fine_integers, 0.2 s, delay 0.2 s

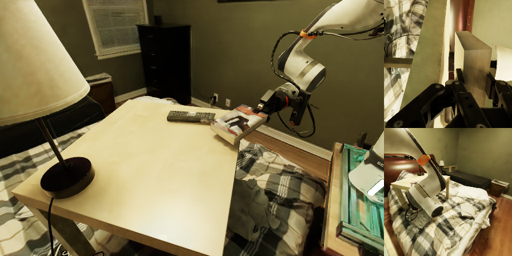R 418 150 474, 25 97 -4, -1 4 100, 30. Camera 267 732 818, 49 -66 -57, -82 -57 -4
41781,15003,47436,2525,21262,20345,2977

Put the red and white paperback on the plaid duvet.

42932,7850,49126,2574,21048,20703,16
